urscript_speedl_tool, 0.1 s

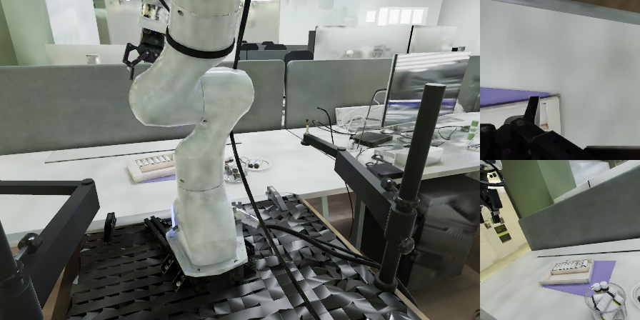R -285 134 942, -20 97 -16, -88 -25 -40, 83. Camera 525, 0 38 93, 100 0 0

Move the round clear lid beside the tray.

speedl(in_tool([-0.012, -0.057, 0.015, 0.01, -0.03, 0.08]), a=5)
rq_move(123)
